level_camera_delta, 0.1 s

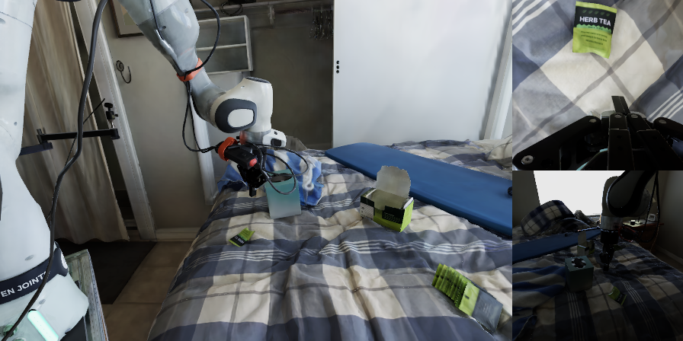R -39 361 777, -12 98 15, -70 -19 69, 0. Camera 576, -3 35 94, 100 8 0

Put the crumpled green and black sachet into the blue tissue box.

R502501493502495505522
